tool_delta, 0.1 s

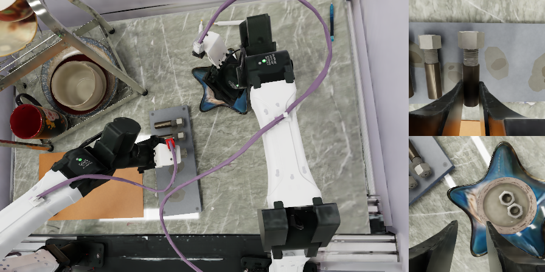R -46 593 187, -66 72 19, 46 18 87, 40. L -209 646 12, 59 81 5, 13 -4 -99, 20. Camera 707, -14 98 10, 99 14 0

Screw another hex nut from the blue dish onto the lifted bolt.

R487541508497500479499 L491492507504495501480
